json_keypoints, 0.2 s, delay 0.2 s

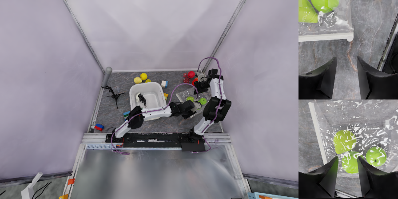R 358 -372 149, 35 26 -90, 33 -93 -14, 38. L 170 -270 130, 26 -69 -68, -94 -35 1, 37. Camera -165 11 957, 49 3 -87, 1 -100 -3
{"right": {"points": [315.8, -403.2, 256.8, 348.5, -344.6, 153.2, 367.7, -398.7, 144.9]}, "left": {"points": [139.0, -187.3, 211.7, 143.0, -280.0, 130.4, 196.5, -259.7, 130.1]}}

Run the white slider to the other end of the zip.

{"right": {"points": [315.7, -402.9, 256.9, 341.6, -324.6, 156.4, 374.7, -418.2, 142.1]}, "left": {"points": [139.0, -187.3, 211.7, 143.4, -279.8, 130.4, 196.1, -259.9, 130.1]}}
